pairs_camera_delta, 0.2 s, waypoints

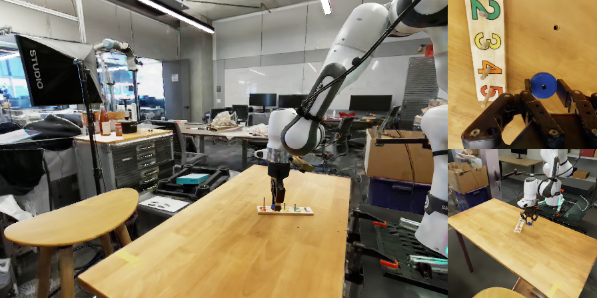R 190 205 824, -1 98 21, -4 21 -98, 37. Camera 445, 0 -98 -21

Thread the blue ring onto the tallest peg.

position x=-10 y=-28 z=+35 rotation rx=+0.2 ry=+0.9 rz=-1.3 grip=-37
